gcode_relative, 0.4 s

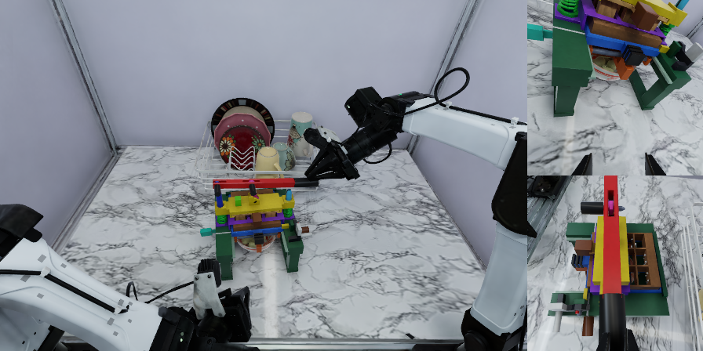R 320 -111 229, -10 78 -61, 99 13 1, 10. L 99 55 101, 87 -30 -40, -12 -91 41, 40. Camera -186 11 652, 77 -1 -64, 0 -100 2

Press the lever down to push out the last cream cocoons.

T1 G91 G1 X-2.3 Y3.1 Z42.3 A0.0 B-0.1 C0.2 S10.3
T2 G91 G1 X0.0 Y0.0 Z0.0 A0.0 B0.0 C0.0 S40.0
